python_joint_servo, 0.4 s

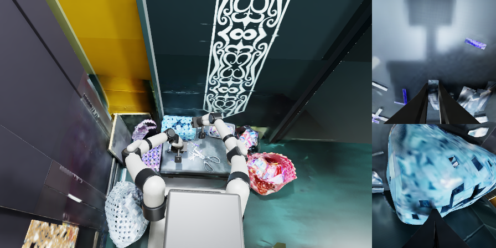R joints -47 6 -38 -53 -119 -53 9, 576 28 113, 26 58 -77, -41 79 45, 0. L joints -54 31 -74 -79 -54 -40 -53, 412 99 13, 0 0 -100, -1 100 0, 13. Camera -149 21 1340, 51 3 -86, 6 -100 0
right.servo_j([-0.825, 0.110, -0.670, -0.928, -2.070, -0.921, 0.160])
right.gripper.move(0.000)
left.servo_j([-0.935, 0.538, -1.292, -1.375, -0.935, -0.703, -0.921])
left.gripper.move(0.013)

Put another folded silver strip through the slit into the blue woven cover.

left.servo_j([-1.036, 0.605, -1.307, -1.491, -0.794, -0.695, -1.010])
left.gripper.move(0.009)
